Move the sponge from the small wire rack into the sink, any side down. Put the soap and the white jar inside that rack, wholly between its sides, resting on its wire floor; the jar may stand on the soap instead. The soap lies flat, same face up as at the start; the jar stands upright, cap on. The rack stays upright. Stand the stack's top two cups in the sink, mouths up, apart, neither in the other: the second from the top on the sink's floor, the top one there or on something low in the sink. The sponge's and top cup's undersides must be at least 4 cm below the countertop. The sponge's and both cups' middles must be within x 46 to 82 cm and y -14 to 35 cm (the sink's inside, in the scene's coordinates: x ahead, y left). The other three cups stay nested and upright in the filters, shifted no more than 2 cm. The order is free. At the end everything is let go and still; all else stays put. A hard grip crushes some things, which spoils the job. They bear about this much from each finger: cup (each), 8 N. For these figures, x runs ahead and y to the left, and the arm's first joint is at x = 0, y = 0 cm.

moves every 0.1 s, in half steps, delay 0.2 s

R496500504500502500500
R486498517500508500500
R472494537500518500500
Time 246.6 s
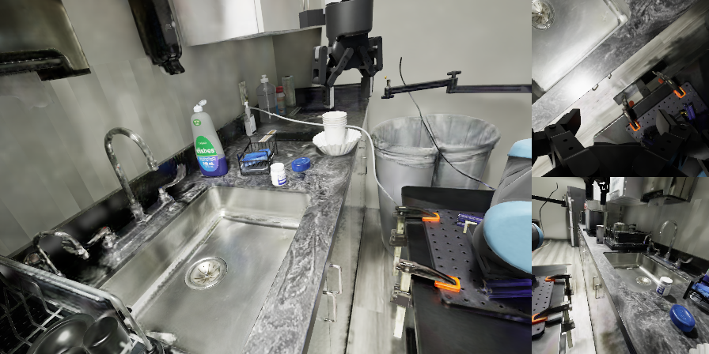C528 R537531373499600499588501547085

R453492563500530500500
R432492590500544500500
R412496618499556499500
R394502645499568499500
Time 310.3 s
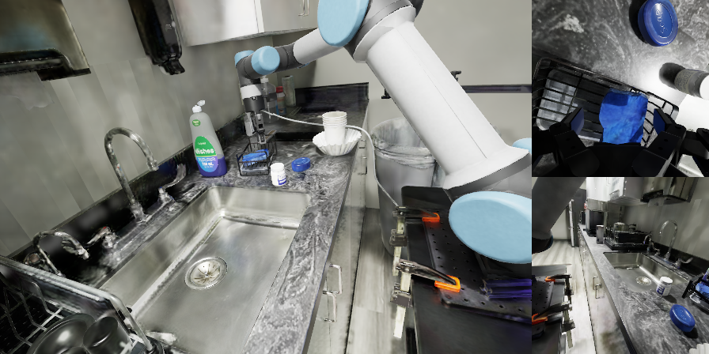C528 R486581475503597477515477404079

hold
hold
hold
hold
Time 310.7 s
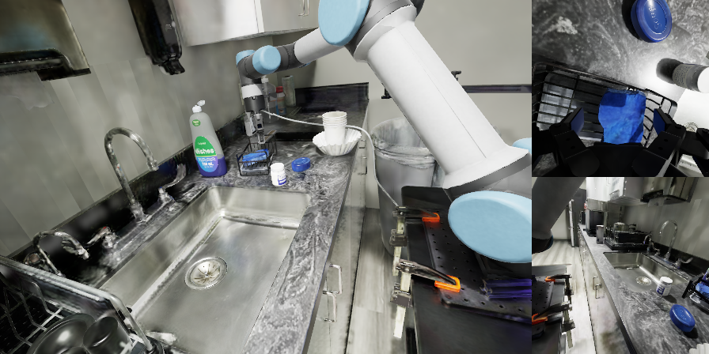C528 R486581475503597476511476404079

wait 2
R499508499501500501500
R499512499501502504500
R497518497503502506500
R497520497503504506500
R497520497503504506500
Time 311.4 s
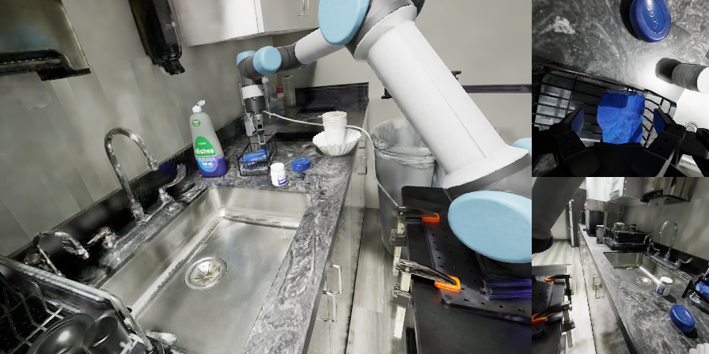C528 R486582474502597476511476404079

R499518499503504506500
R499516499501504507500
R497514500500502506500
R497510500
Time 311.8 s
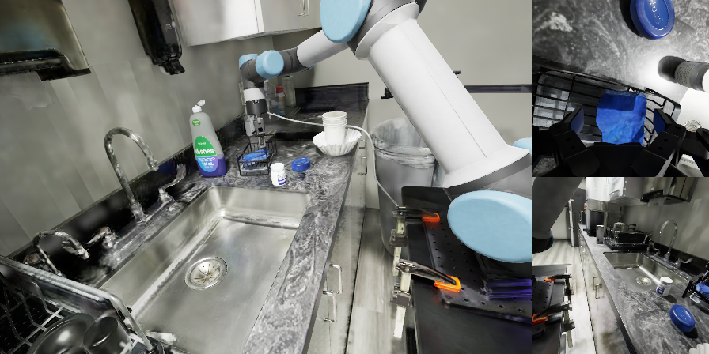C528 R486585474499597476510477403079

R497510500
R499510501
R500510500
R500510500
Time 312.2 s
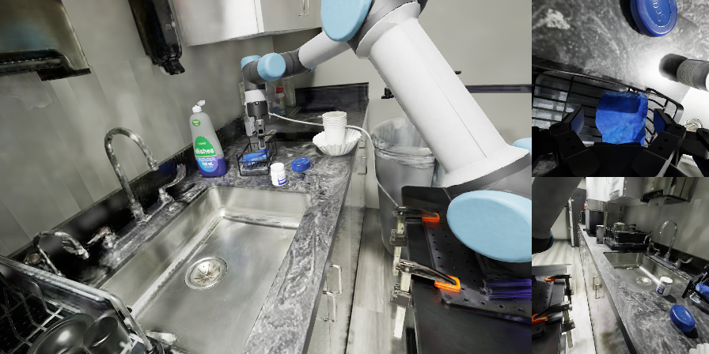C528 R486586473497597476510476403079

R500512500
R499510499
R497510500
R497510500
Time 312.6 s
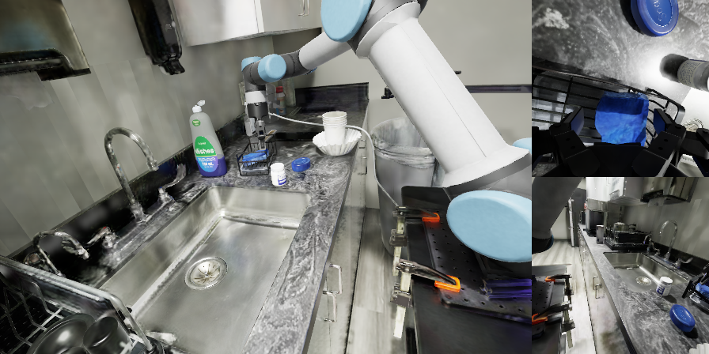C528 R486587473497597476510476403079

R497512500
R499512499
R499514499
R499514499
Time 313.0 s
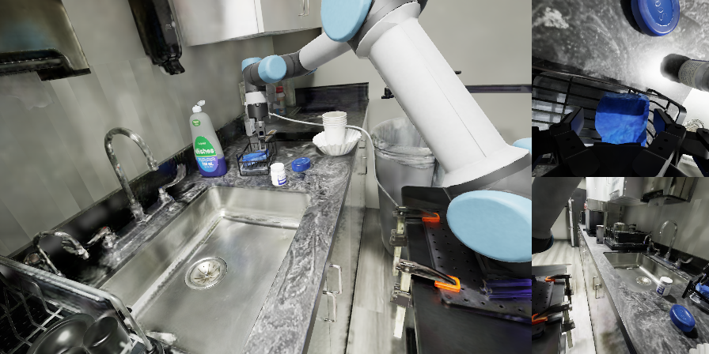C528 R486587473497597476510477403079

R497514497
R499512499
R497512500
R497510500
